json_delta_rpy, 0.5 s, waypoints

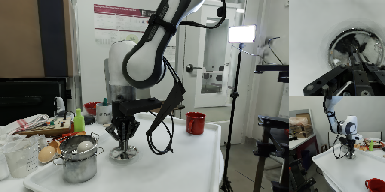R 619 11 36, -2 3 -100, 44 90 2, 3. Camera 345 485 323, 38 -90 -20, -92 -39 1

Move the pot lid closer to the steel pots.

{"arm": {"position": {"x": 2.2, "y": 0.6, "z": -8.4}, "rotation": {"roll": 0.0, "pitch": -0.3, "yaw": 0.6}, "grip": 0.00}}
